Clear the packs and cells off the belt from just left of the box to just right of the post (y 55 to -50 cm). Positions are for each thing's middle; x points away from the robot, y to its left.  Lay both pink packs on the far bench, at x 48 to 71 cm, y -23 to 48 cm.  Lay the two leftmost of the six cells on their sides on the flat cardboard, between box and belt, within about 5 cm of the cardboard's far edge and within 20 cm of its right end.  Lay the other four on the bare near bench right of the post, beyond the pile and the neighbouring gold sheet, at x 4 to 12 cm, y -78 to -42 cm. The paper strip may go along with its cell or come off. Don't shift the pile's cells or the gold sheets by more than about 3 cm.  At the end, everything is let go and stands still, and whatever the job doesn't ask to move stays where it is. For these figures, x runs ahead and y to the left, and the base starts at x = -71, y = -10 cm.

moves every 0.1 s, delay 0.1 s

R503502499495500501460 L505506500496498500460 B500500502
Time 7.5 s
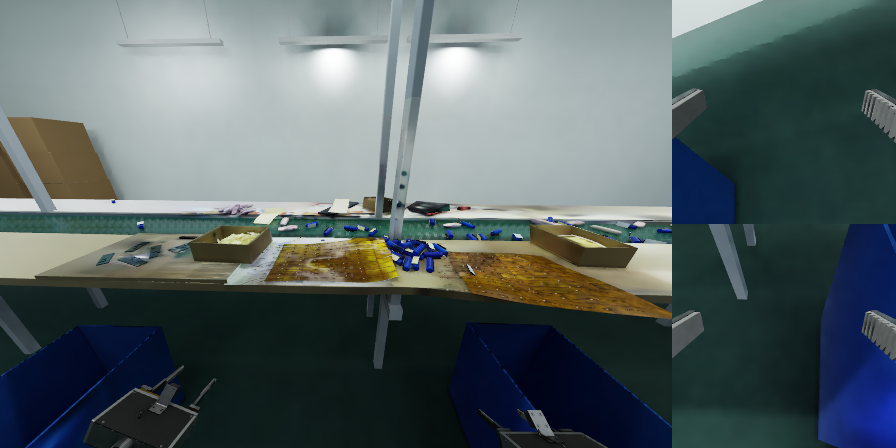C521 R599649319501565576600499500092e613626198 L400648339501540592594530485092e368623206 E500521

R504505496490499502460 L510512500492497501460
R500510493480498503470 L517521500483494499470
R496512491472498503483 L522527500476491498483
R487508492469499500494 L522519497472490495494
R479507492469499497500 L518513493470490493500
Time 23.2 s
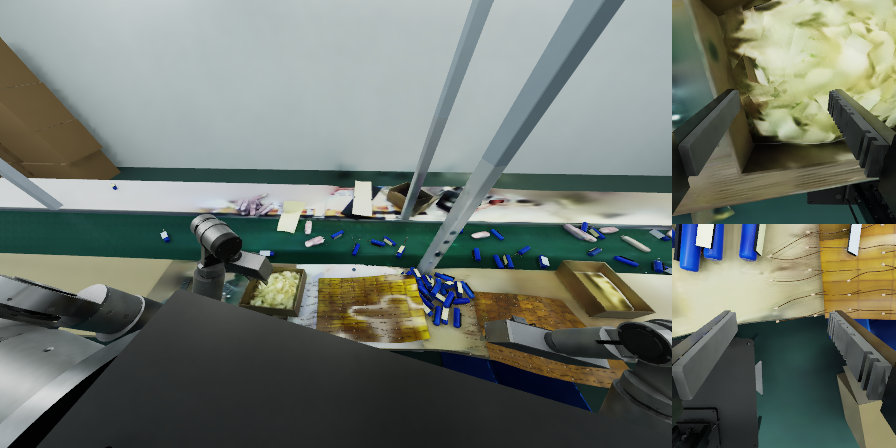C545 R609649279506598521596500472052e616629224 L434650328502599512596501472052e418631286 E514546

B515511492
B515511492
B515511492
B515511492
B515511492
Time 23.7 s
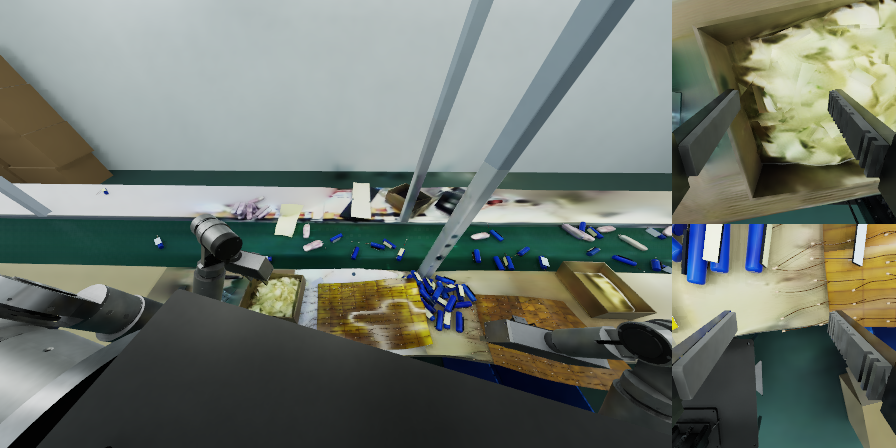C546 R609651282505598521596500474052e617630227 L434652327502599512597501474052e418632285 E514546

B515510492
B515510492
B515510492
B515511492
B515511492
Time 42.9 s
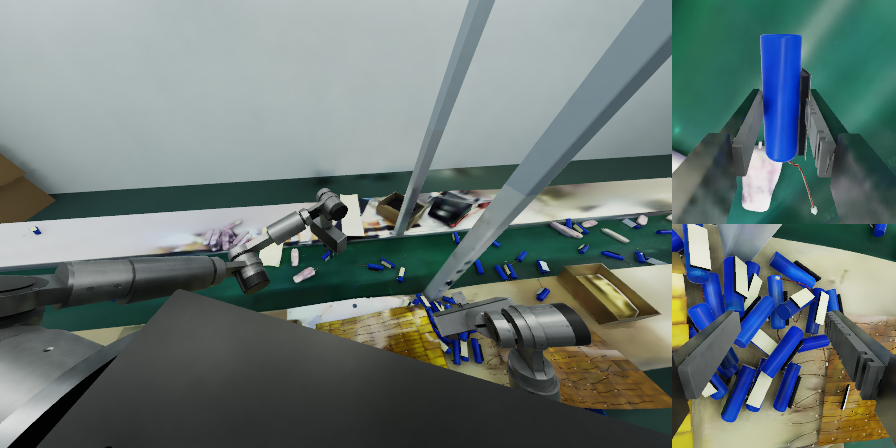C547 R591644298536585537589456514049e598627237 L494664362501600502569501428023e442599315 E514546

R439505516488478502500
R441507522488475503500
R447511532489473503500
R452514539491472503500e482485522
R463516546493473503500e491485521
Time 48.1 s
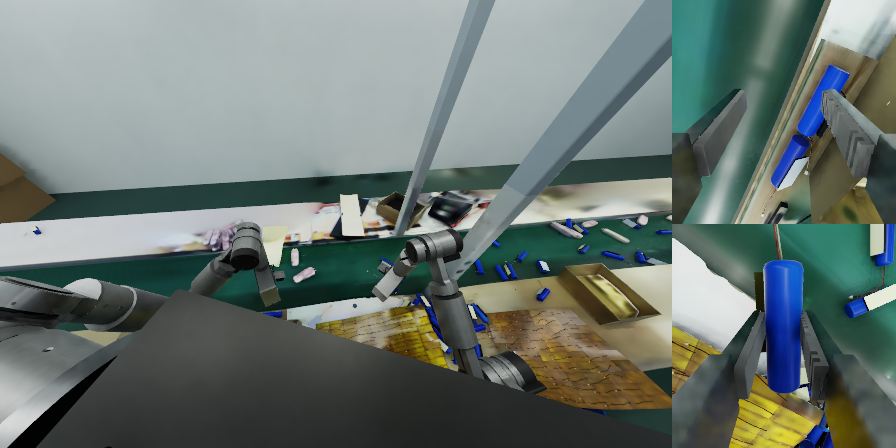C547 R549652320507597524575479563019e572616253 L448658317495600496552499414051e406624293 E514546

R539490452502532504490 L515504550510466499516
R548493460503531505490 L514504552510466498500
R554495465504530505490 L512504553510467497500
R559498474504527506490 L508506552511467496500
R560500481503524506490 L504507549511467495500
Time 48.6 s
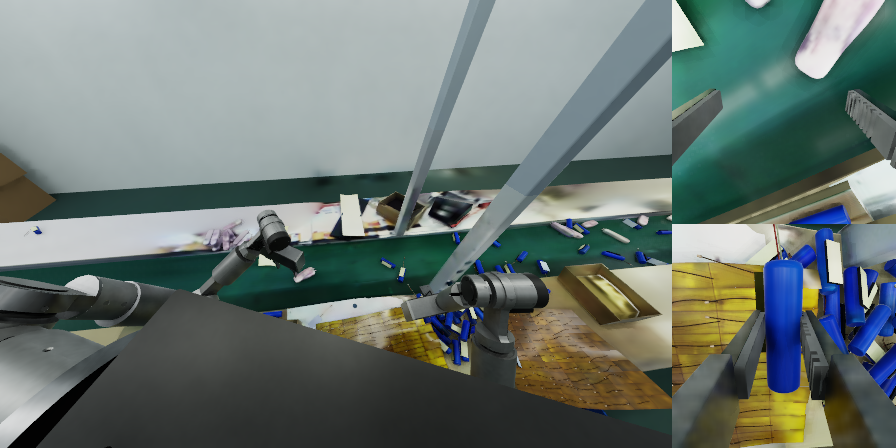C547 R572648298512596524598485511019e577625238 L454661344496599512593509463073e414622297 E514546

R563501487503524506490 L499509545510468494500
R564502492503522507490 L496510541509471494500
R565503498503521507490 L496507528506480496500
R565504502502520506490 L497504517503488497500
R564504506501519506490 L499502508501494499500
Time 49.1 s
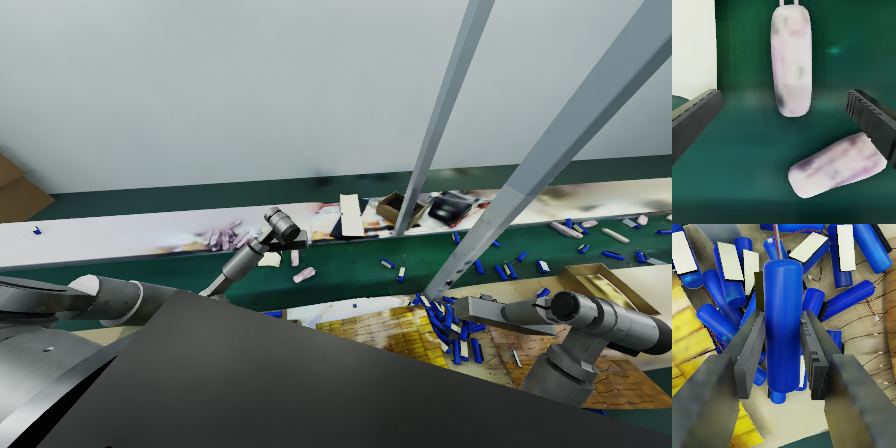C547 R604649294510596525596498471019e589628233 L454665364495597524599502513073e419622296 E514546

R563504509501519506490 L500500502
R563505513501518505490
R562506516500517504490
R561506519500517504490
R558506520499516504490
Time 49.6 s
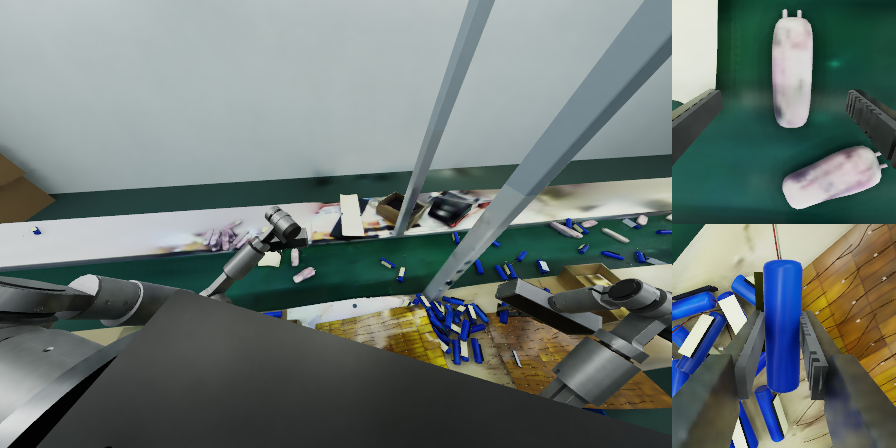C547 R637652300508597523581507442019e602623241 L453666365495597525599501517073e420621296 E514546

R559508523498516503490
R556509525498515502490
R555513527498514502490
R553515528498513502490
R547522525498512502490
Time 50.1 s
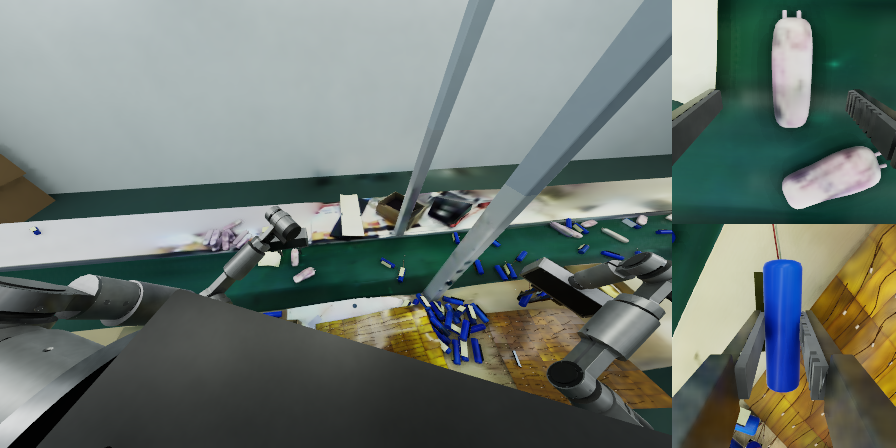C547 R666658314509598518562508422019e617612254 L453665365495597525599501517073e420621296 E514546

R541528522498510502490
R524529512498506502490
R508528504
R503520501
R501513500
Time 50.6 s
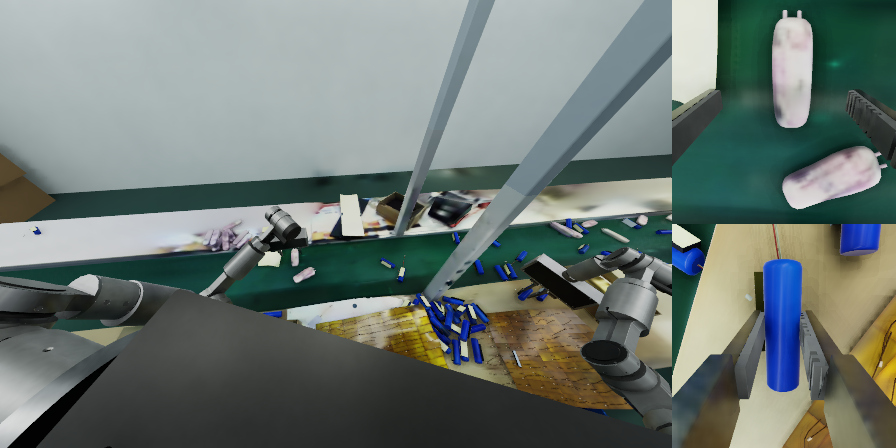C547 R680671322508599514552508415019e627601260 L453665365495597525599501517073e420621296 E514546

R501507499500500501514
R500502498499500501513
R500501499499500500509
hold
hold
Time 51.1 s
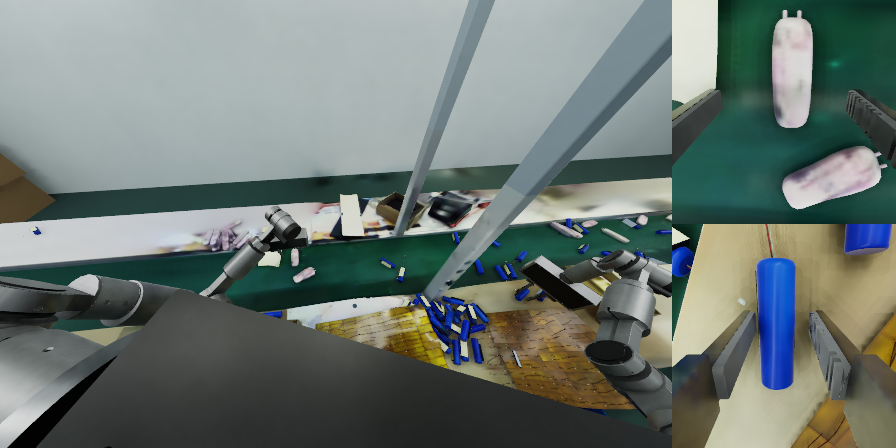C547 R681673322507599514552508415031e628600259 L453665365495597525599501517073e420621296 E514546

R500501498
hold
hold
R499492499 L503509504500500500484
R498484498 L505518507501500499484
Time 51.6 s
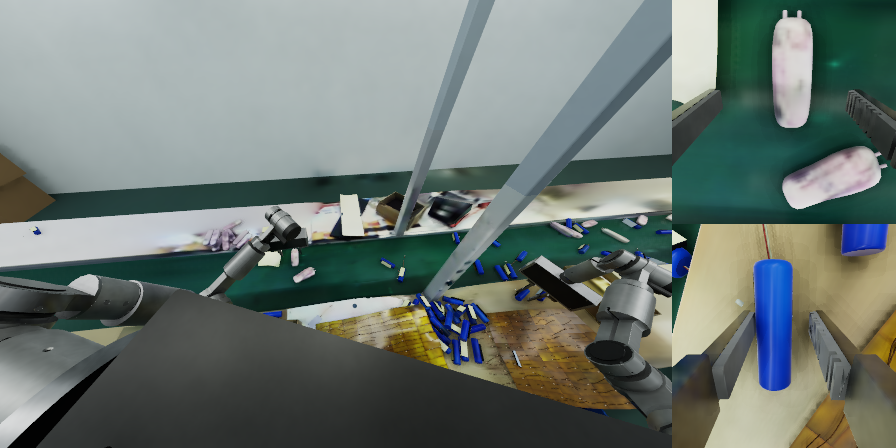C547 R681673322508599514552508415031e628601259 L454666365495597525599501517069e420621296 E514546

R489472492502497499500 L504523508501499499492
R481463486502495498500 L502526508
R465469477502490498519 L501521506
R454476471503486497519 L500516504
R447484469502485497510 L500511503
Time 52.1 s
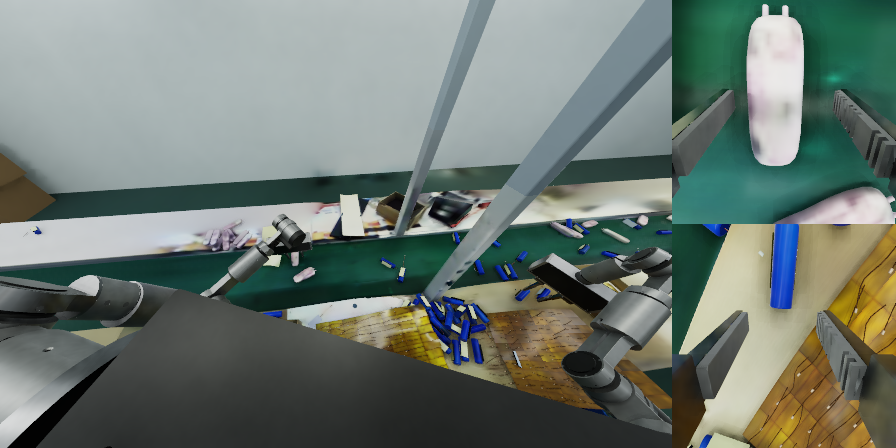C547 R670657314509598518561509421044e620609255 L456677369496597526599500517058e420622295 E514546

R445487470502484497500 L500508502
R443490473502484496500 L500504501500500500460
R444490476501484495500 L500501501500500500460
R441492479500483494500 L499501500499500500460
R440493482501484494500 L500501500500500500465
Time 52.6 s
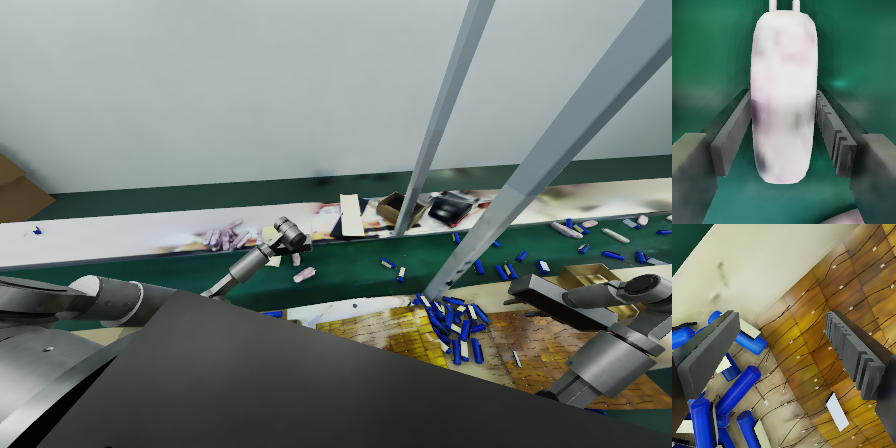C547 R641650301511596524582505443049e604623241 L456680370496597526598500517033e420622295 E514546

R439494486500484494500 L500493499500500500468
R439494488499484493500 L500486498500500500468
R438494491499484492500e480506488 L500473498500500500468
R438494494499483492500e481503492 L500462497
R439495498498483492500 L501468499
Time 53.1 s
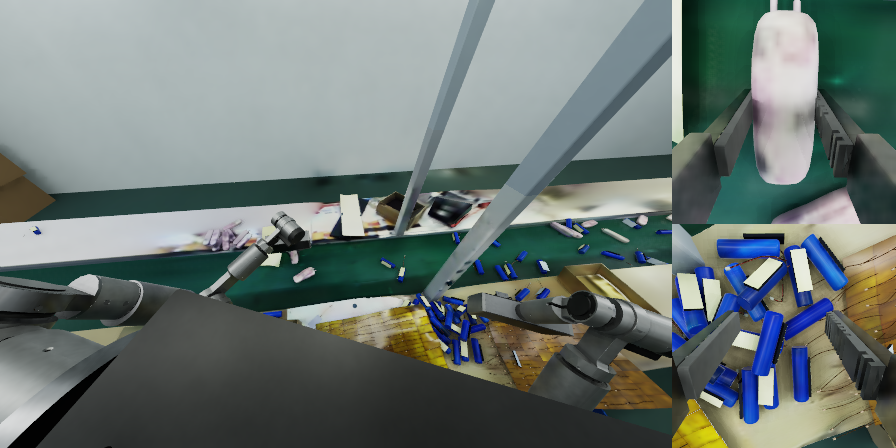C547 R609647295516595528595492470049e591628234 L455672369495597525598500518032e420621296 E514546

R438495502498483492500 L501479499
R440497509497482492500 L501491500
R439499514496481491500 L501497501
R444502524496480492500
R448505533496478493500
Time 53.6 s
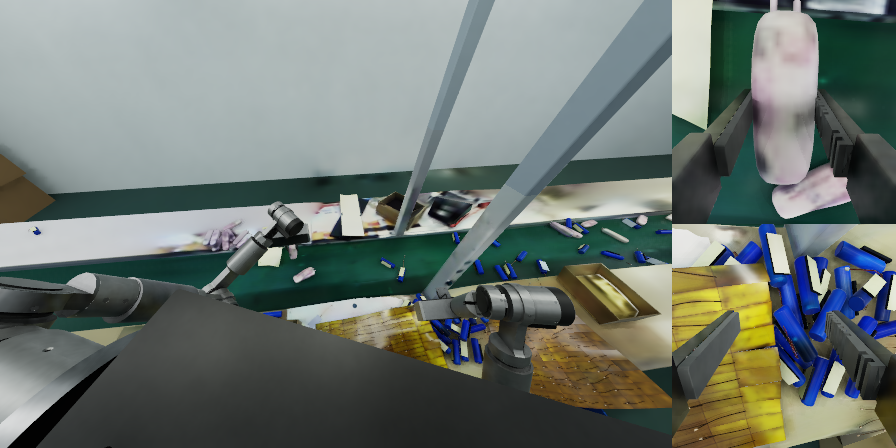C547 R576646300521594528597476505049e579625238 L455664369495597525598500518032e421619299 E514546

R457509543496478495500
R465512549496478496500
R478515554497480497500
R486517557497481499500
R495518559497482501500
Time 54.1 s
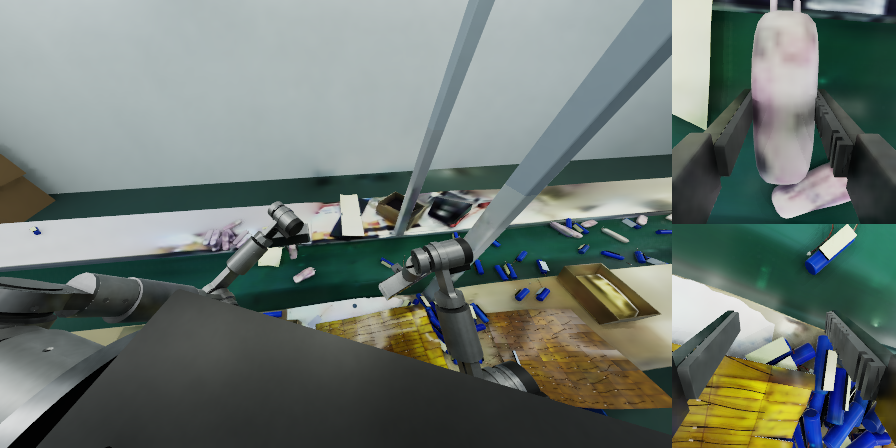C547 R558653325518594529585471544049e574617252 L455664369495597526598500518032e421619299 E514546

R501518559497483502500
R506517554498486502500
R509517552499488502500
R507511537500492502500
R505506523500495501500
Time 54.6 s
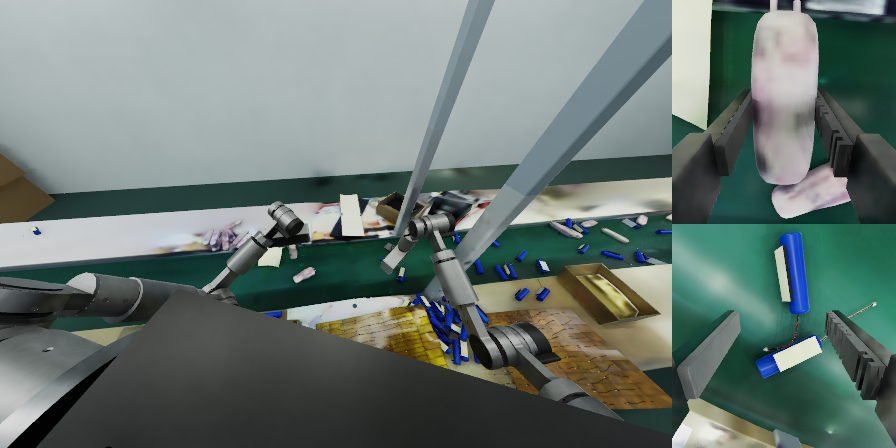C547 R560663353507596528570475567049e579605267 L455664369495597526598500518032e421619299 E514546

R502503511
R501500503
hold
hold
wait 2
R497508501502497499486 L500499507499503501490
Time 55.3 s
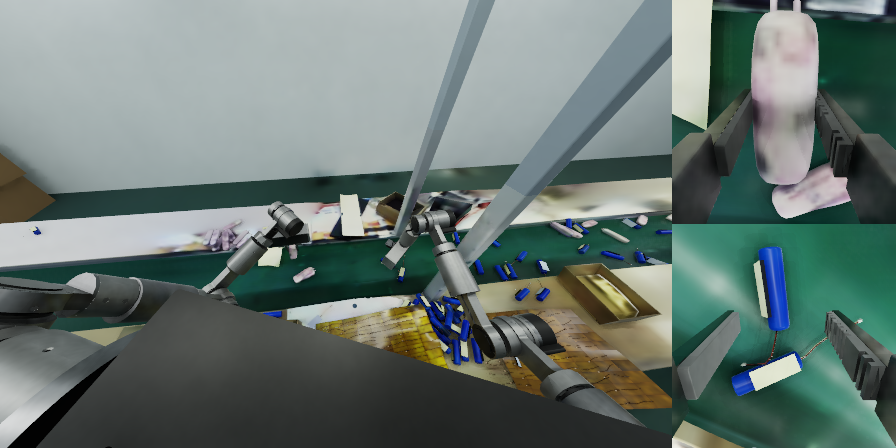C547 R562664357506596529568475569049e580602270 L455664369495597526598500518032e422619300 E514546

R494517502503494498486 L499498515498505501490
R496523504502495499492 L499496533497509501490
R497525506501497499500 L499495548496513501490
R499521505 L497491558498514500490
R500514505 L497490559499514499490
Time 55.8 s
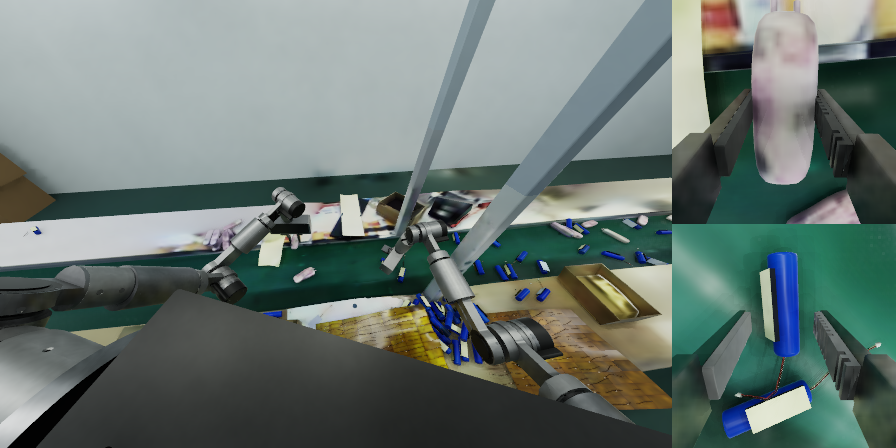C547 R560674359505595532563472573036e579604269 L455664384497598521600503500032e422609312 E514546

R500509505 L495491555502512498490
R500507503 L495492549504510498490
R500504501500499500464 L496509533503506499490
R500502501500499500464 L497524519502503499490
R500501501500500500474 L499527511
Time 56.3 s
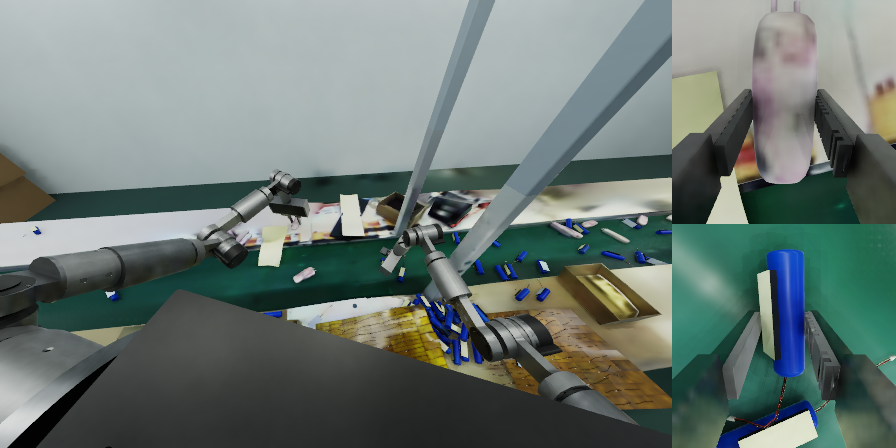C547 R560678361505595532562472573024e579603270 L453664408503597524598501482032e422592325 E514546

R500501500500500500477 L500525505
R500493499500500500477 L501518503
R500486498500500500477 L501512501501500500490
R500474496e496503496 L501504501501500500516e501504498
R500462496e495501497 L500501500500500500516
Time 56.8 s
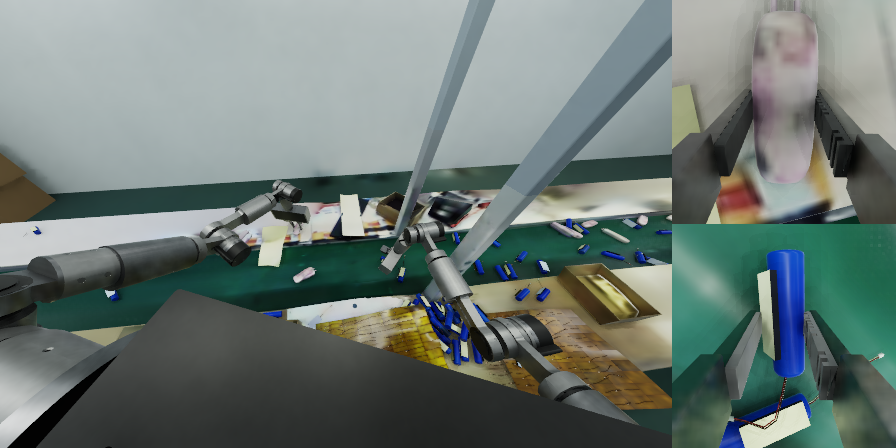C547 R560674360505595532562472574024e579603270 L453674411504597525598500481033e425590326 E514546

R499469497 L500500500500500500513
R500481498
R500491500
R500497500
hold
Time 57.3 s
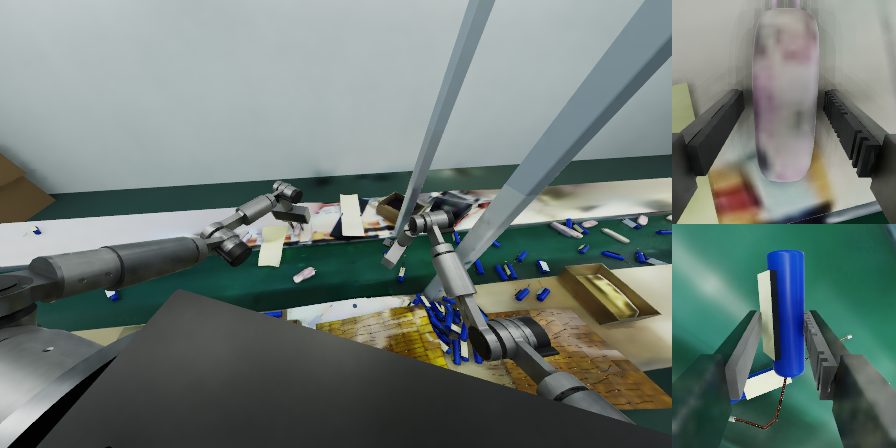C547 R560663359505595532562472574024e577603269 L453675411504597525598501481047e425590326 E514546

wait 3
R498498492501503499490 L500492498
R496495483501505499490 L499485496
R494491464500509498490 L501475490498502501500
R494486450500513497490 L501467484496503501500e494503499
R495484441501516497490 L507476472496507501526
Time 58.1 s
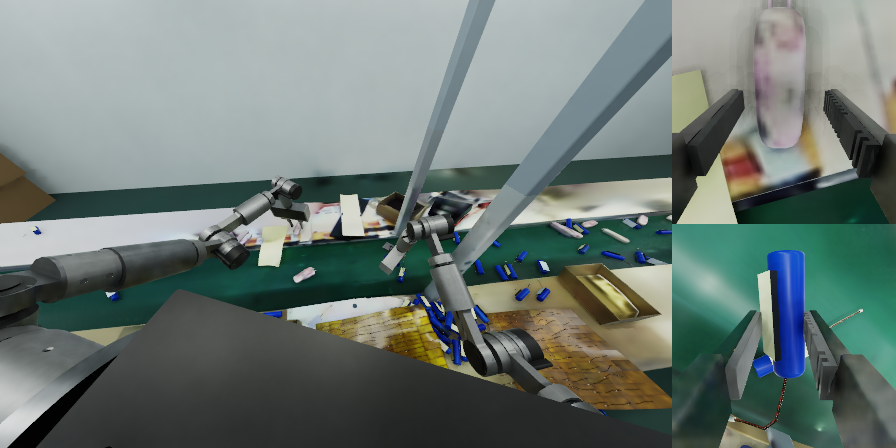C547 R558659349511594532569469566024e574608263 L454666407504597523598501479047e423593324 E514546

R498483438502518498490 L512489461497511501526
R505484437502519499490 L513502448497514501516
R511485438503520499490 L513507442497516499500
R522486441504521501490 L511510439499516497500
R531487444504522503490 L509509439501516496500
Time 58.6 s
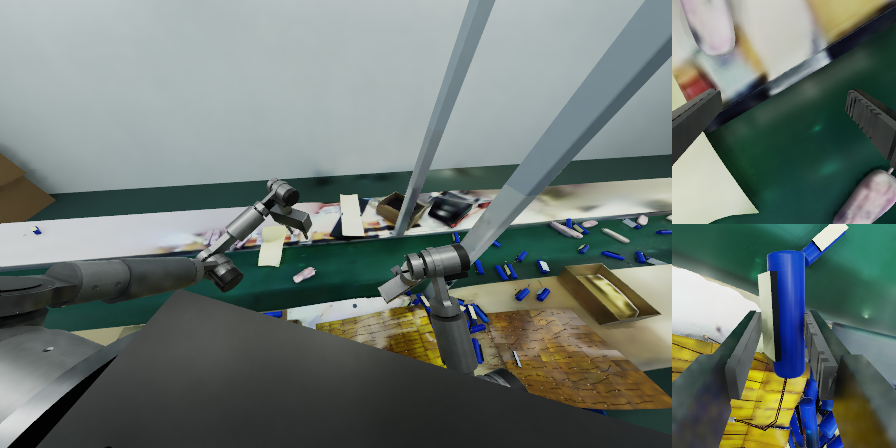C547 R560649316524592530586465536024e569620246 L460661384510598518590499457073e417607314 E514546

R543491453504522504490 L505509438503517495500
R550493461504522506490 L504508438505518494500
R558497471503521507490 L502508441507517495500
R562500480503519508490 L501507445508516496500
R564501489503518509490 L501506460506512498500
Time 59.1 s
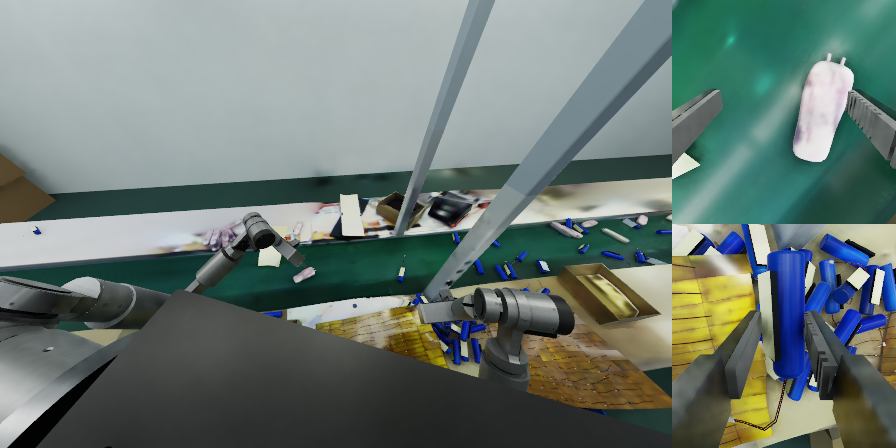C547 R586646296526593527596474497024e577627234 L463664353525594522571497430073e402623293 E514546

R564503495502518509490 L500505475504507499500
R563504502502518508490 L500502489502503499500
R565505506502518508490 L499501496
R563506512501519508490
R562507515501520508490
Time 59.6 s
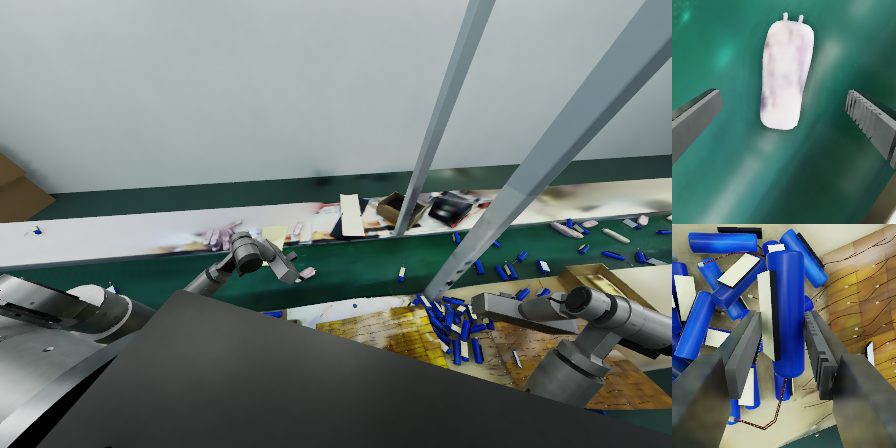C547 R620648295519596522593490463024e591626236 L463666343529592524565500424073e395626283 E514546

R560508522501520507490
R558510527500521506490
R553514533500521505490
R550517538499521504490
R540525535498518503490
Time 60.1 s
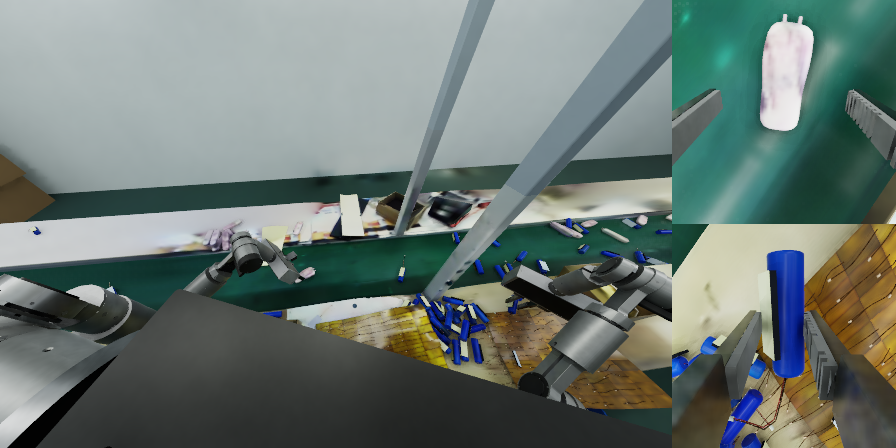C547 R650655308515598516572500431024e603618250 L463666343529592524565500424073e395626283 E514546

R532533530498515503490
R518534517499508503490
R509529508500503501490
R503521503
R502513501499500501490
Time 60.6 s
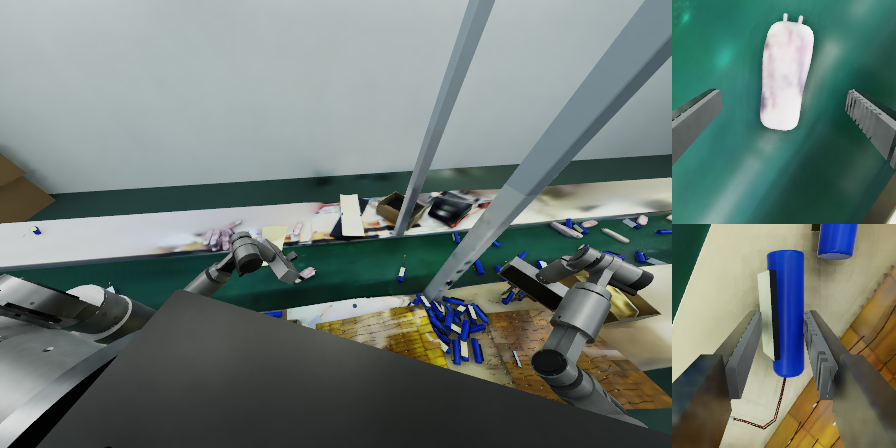C547 R661671319513599511559501419024e609611258 L463666343529592524565500424073e395626283 E514546

R501506500499500501514
R500501500500500500512
R500500500500500500508
hold
hold
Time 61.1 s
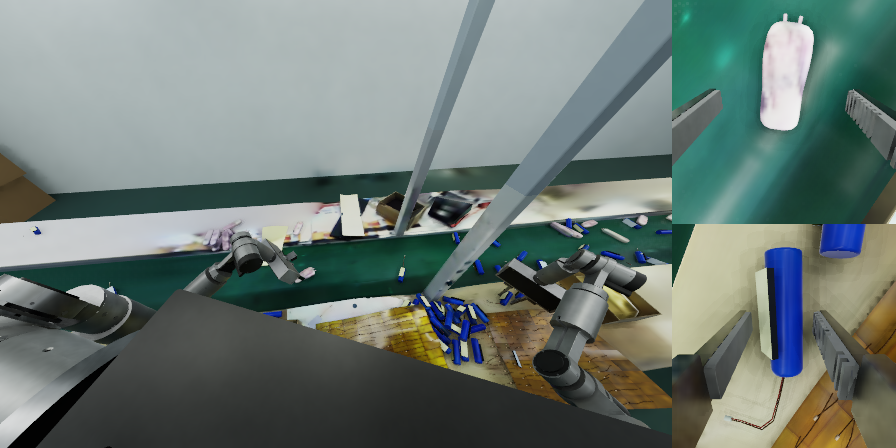C547 R662673319513599510559501419035e610611258 L463666343529592524565500424073e395626283 E514546

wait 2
R498491499 L503508503500505501489
R497482498500500501500 L506516506500510501489
R491467489 L507521507500509500494
R483456480499499501500 L508525507500506500500
R472459469499496501514 L507521505499503500500
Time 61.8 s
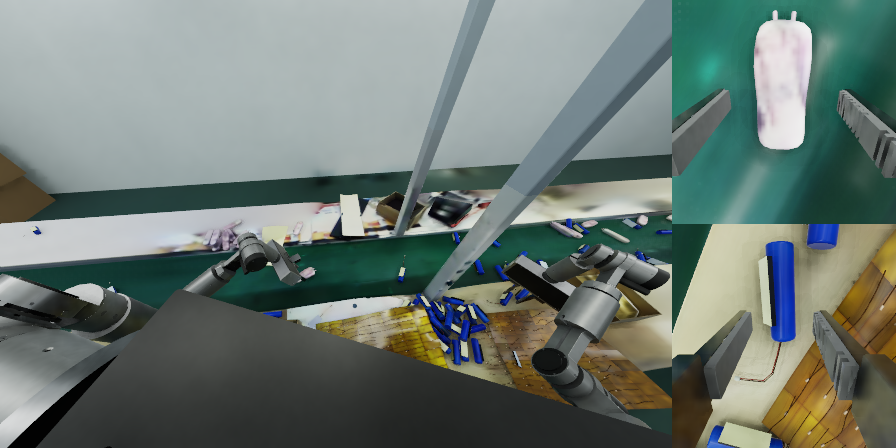C547 R659662316511599510559501419035e609612257 L466673346531593521555500417063e394625284 E514546

R465466460501495500514 L505515504
R457474458501495499507 L504509503
R453479460501494498500 L503507501
R448484467500492496500 L501504501500500500460
R443487472500491494500 L501501500500500500460
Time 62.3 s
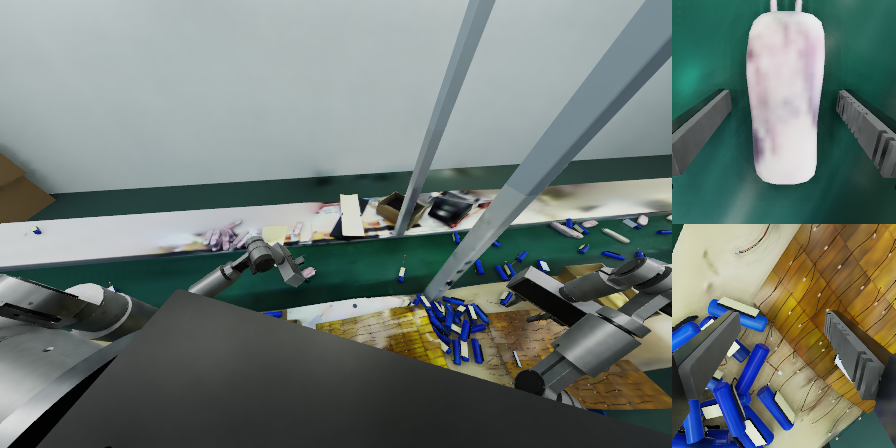C547 R638646296513598512566501425048e599619249 L468680347531593520554500416057e395626285 E514546

R439492479500489493500 L500500500500500500460
R437495485500489492500 L500500500500500500461
R435498493499489491500 L499493499500500500462
R435501499499488490500 L498486498500500500462
R436505509499488490500 L497473499
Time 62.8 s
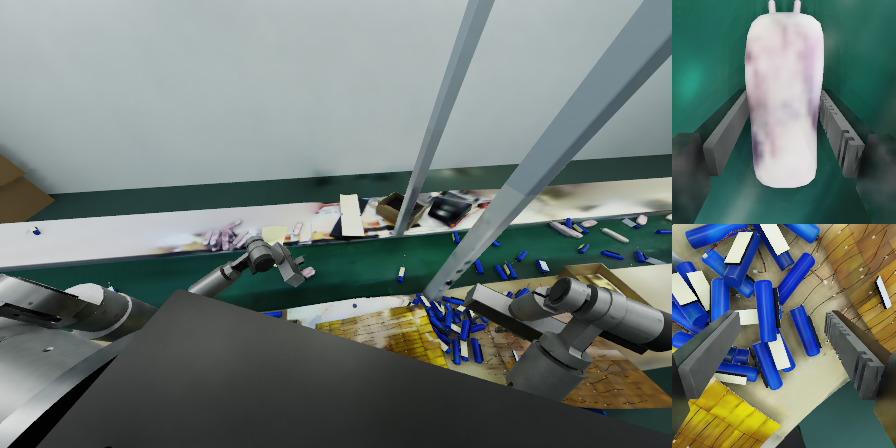C547 R605643288525596515579489440049e581625239 L468678347531593520554500416039e395625285 E514546

R438508517499489490500 L496463498
R443512527500490491500 L498469499
R449515535501492492500 L499480500
R458519544501493494500 L500490500
R466520551503494496500 L500497501
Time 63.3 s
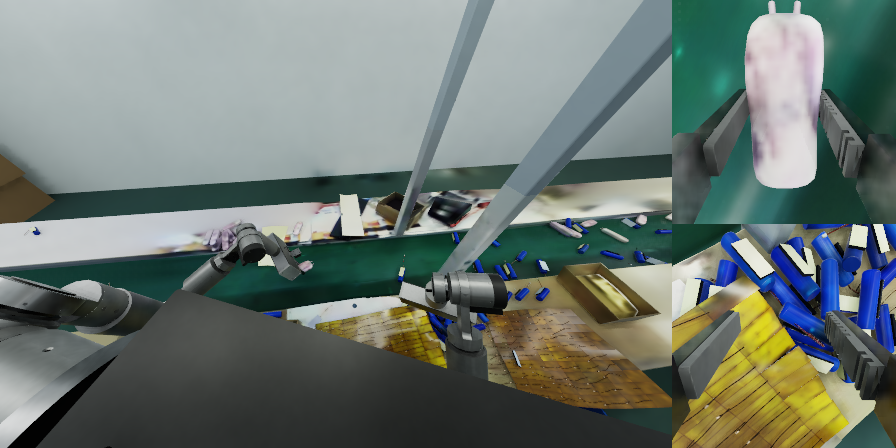C547 R575650302538590520585474455049e564622237 L467664346532593520553500415039e396624289 E514546

R475521556504496497500
R482522558504498498500
R490522558505499500500
R495521556505500502500
R499514540504500501500
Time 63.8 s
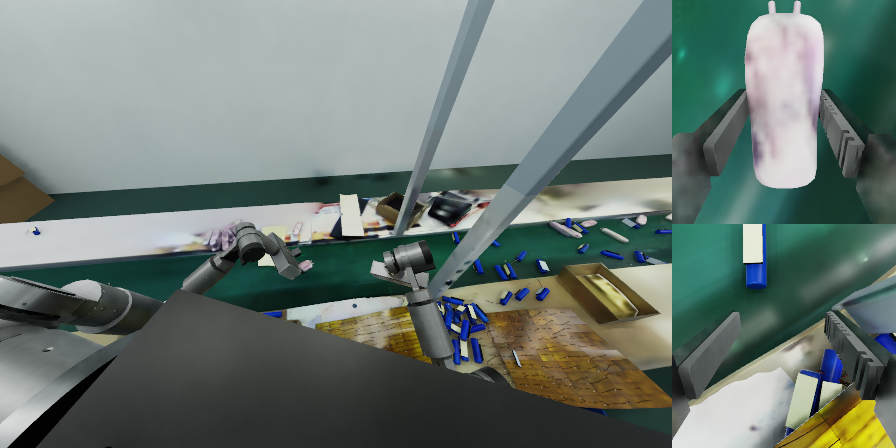C547 R565662332540587529586475457049e560615248 L467664346532593520553500415039e396623290 E514546

R500508526503500501500
R500504512
R501500504
hold
hold
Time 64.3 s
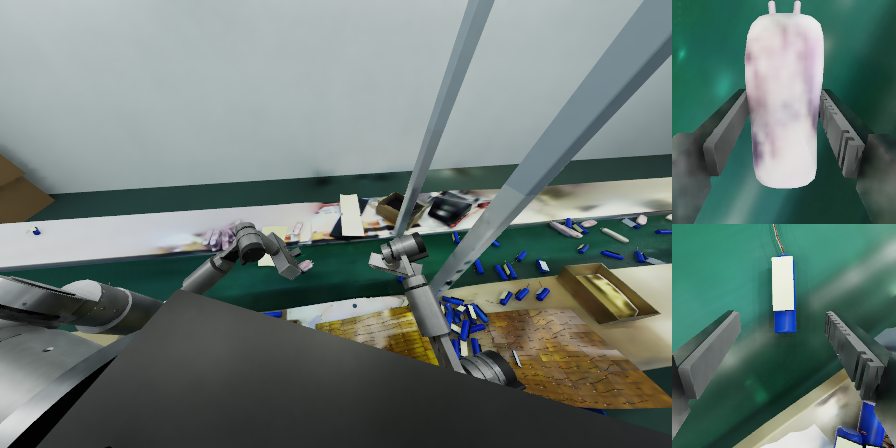C547 R565665341539587531587477456049e562611254 L467664346532593520553500415039e396623290 E514546

R504508503499502500484 L501499509499497501490
R508516507499505500484 L502498518499494501490
R510519508500504499491 L505496537498488502490
R511522509500503499500 L507496554496482503490
R509519507 L509493564496480503490
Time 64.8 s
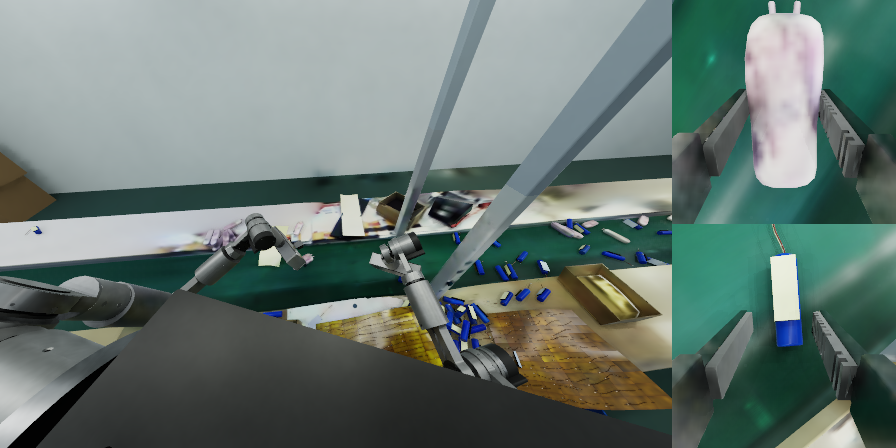C547 R568672344541587529584477451034e563609257 L467664357526595520565499424039e403620297 E514546

R507513506 L510493566497479503490
R505509504 L510492567499479502490
R504507502 L509491566501479502490
R502504501500500500466 L506490564504481500490
R501502501500500500466 L506490564506482498490
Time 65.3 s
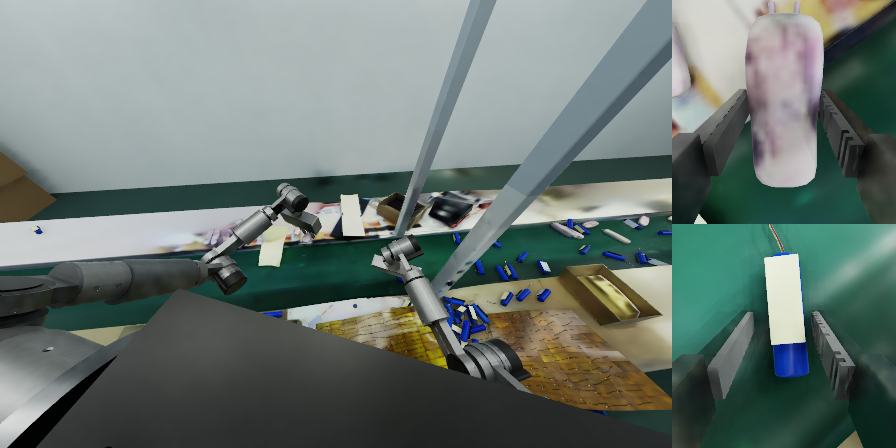C547 R571678346541587528584476451028e565608259 L472662392512596525589500455039e423604316 E514546

R501500501500500500477 L503504549506487498490
R500500500500500500481 L503515535506492498490
R499494499500500500481 L502526520504495498490
R497487498500500500481 L502528510503499499490
R496473497 L501521504
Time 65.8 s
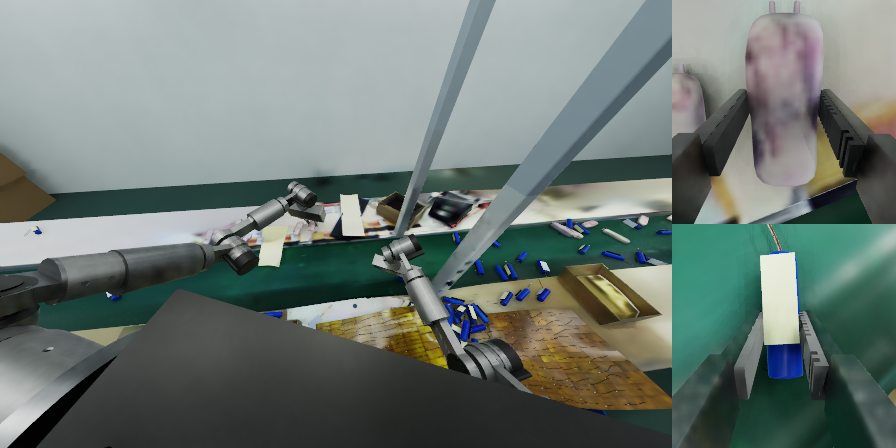C547 R572676346541587528583476450019e565608259 L473669412510593536596500472039e431593322 E514546

R495463497 L501513503
R496470498 L501506501500500500516
R498480499 L501500500500500500516
R500491500 L500500500500500500513
R500497500
